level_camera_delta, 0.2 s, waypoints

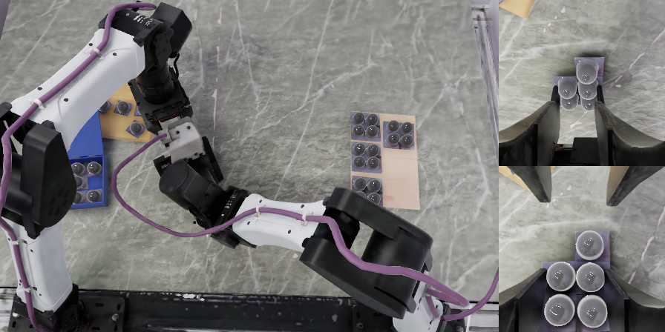R -116 800 280, -39 51 77, 89 -1 45, 50. L -139 744 333, -3 100 0, 91 3 41, 34. Camera 833, 1 94 33, 100 -1 0

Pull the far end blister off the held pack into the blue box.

R500500500500500500495 L516507486499494497499
